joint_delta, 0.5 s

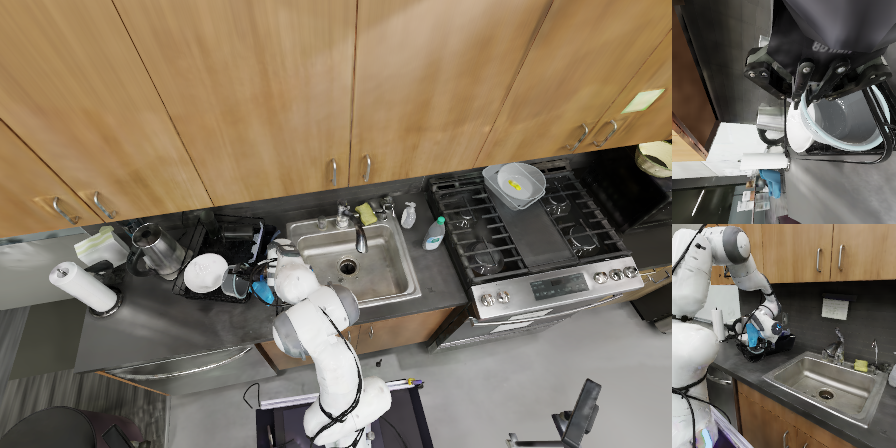R joints 15 21 4 -126 114 127 -60, 564 360 310, 31 90 -30, -10 -28 -95, 13. Camera -89 51 1576, 54 -9 -84, -17 -99 0

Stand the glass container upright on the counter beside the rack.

R503438502484473518556488
